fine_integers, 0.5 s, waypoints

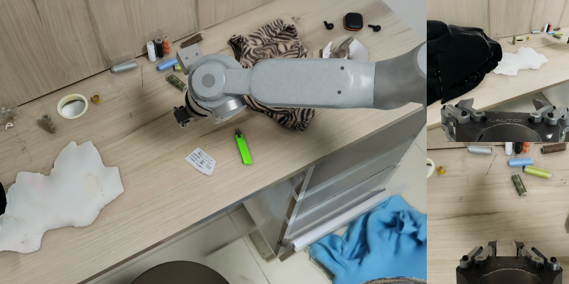R 631 -136 46, 38 1 -92, -3 -100 -3, 28. L 296 440 204, 74 -33 -59, -40 -92 2, 101. Camera 85 102 977, 44 -24 -87, -48 -88 0
63105,-13555,4581,-30594,610,-6063,2773,29606,44035,20393,25795,-5224,13105,10100

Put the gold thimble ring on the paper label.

78643,-434,4093,-28702,-3925,-9383,2805,29606,44035,20393,25795,-5224,13105,10100
